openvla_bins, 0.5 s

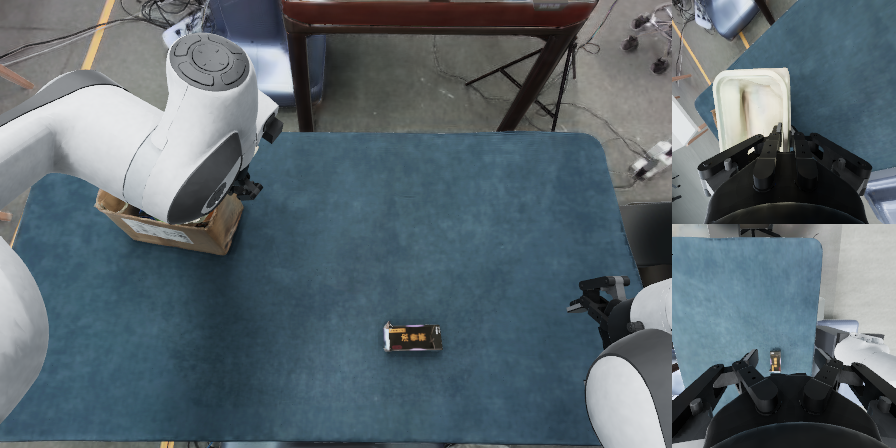R 327 159 527, 1 38 92, 2 92 -38, 85. L -183 -64 668, -22 25 94, 82 57 4, 7. Camera 867, 0 -39 -92

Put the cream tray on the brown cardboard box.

128 128 128 128 128 128 255 83 119 158 128 113 91 0
